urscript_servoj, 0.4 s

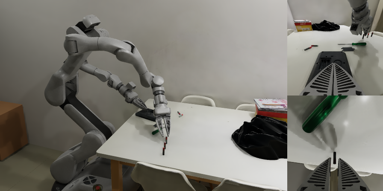R joints 44 10 -146 -78 15 -61 63, 574 -202 49, 36 -65 -67, 87 48 0, 24. L joints 113 5 2 -138 5 10 -12, 339 126 44, 85 -29 -43, -32 -95 0, 0. Camera 967 -1675 838, -32 89 -34, 94 34 0
servoj([0.7743, 0.1760, -2.5438, -1.3659, 0.2636, -1.0684, 1.0960]) # right
rq_move(205) # right
servoj([1.9780, 0.0902, 0.0406, -2.4104, 0.0942, 0.1707, -0.2142]) # left
rq_move(255) # left

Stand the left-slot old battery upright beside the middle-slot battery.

servoj([0.8887, 0.1725, -2.4635, -1.4412, 0.3042, -1.0828, 1.1453]) # right
rq_move(203) # right
servoj([1.9487, 0.0253, 0.1243, -2.3775, 0.1538, 0.1868, -0.1195]) # left
